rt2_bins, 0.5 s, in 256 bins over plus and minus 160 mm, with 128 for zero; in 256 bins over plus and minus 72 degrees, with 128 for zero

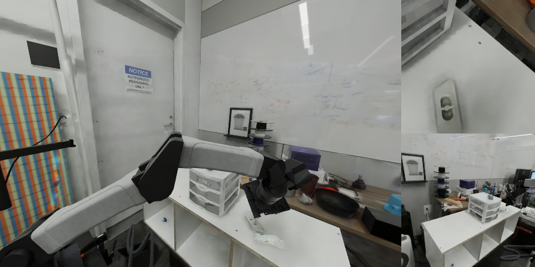R 503 -319 90, 63 28 -72, 63 -73 28, 58. Camera 49 -395 444, 75 63 -19, 64 -77 2

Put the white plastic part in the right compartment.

0 131 134 120 129 129 130 54
